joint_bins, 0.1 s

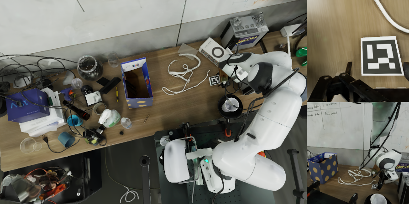R joints -27 61 7 -103 22 156 46, 534 -152 26, -1 29 -96, 100 0 -1, 86. Camera 74 339 1309, 25 -1 -97, -7 -100 0

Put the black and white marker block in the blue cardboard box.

127 128 128 128 128 128 128 126
